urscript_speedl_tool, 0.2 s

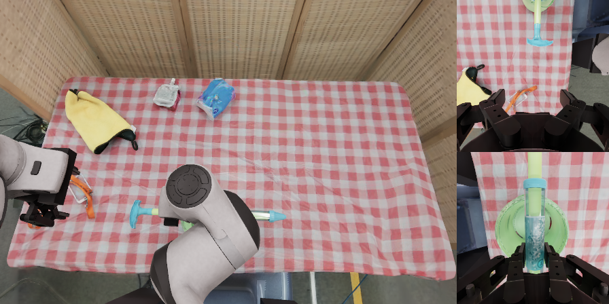R -45 693 91, 3 100 1, 3 -1 100, 26. L -340 548 115, 0 100 0, -3 0 -100, 85. Camera 861, 1 93 36, 100 -1 0

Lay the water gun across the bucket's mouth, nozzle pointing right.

speedl(in_tool([0.001, 0.001, 0.024, 0.00, 0.01, -0.02]), a=5) # right
rq_move(255) # right
speedl(in_tool([0.000, 0.000, 0.000, 0.00, 0.00, 0.00]), a=5) # left
rq_move(0) # left
